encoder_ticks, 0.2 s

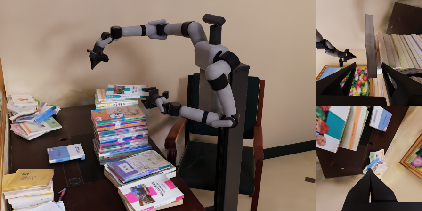R joints -62 67 -44 -83 -15 -10 -69, 547 -401 432, 36 -5 -93, 90 26 34, 0. L joints 27 13 -41 -127 -100 -32 -12, 306 -211 298, 40 -92 0, 1 0 -100, 66. Camera 922 1696 967, -33 -88 -34, -94 35 0
1338,2807,1548,1105,1874,1934,1264,0,2354,2196,1576,604,916,1687,1910,66

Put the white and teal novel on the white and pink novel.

1338,2807,1548,1105,1874,1934,1264,0,2357,2191,1568,613,904,1692,1911,66
